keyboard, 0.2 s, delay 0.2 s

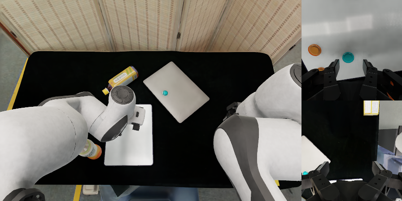R 232 556 134, -1 100 -1, -4 -1 -100, 85. L -151 797 238, -18 98 0, -16 -2 -99, 47. Camera 852, -2 91 41, 100 2 0

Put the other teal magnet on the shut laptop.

-
